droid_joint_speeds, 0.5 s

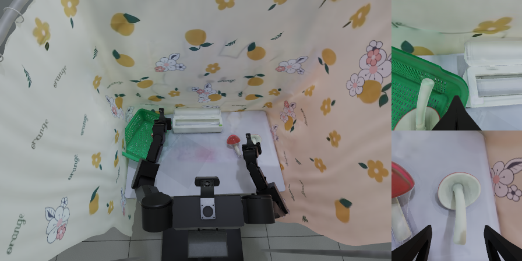R joints -9 29 15 -114 0 -15 81, 424 -315 135, 65 -32 -69, -4 -92 39, 59. L joints 35 -21 -21 86 29 17 -63, 599 226 168, 74 -10 -66, -6 -99 8, 0. Camera -124 50 1345, 48 -1 -88, -2 -100 0

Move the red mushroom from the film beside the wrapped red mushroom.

done
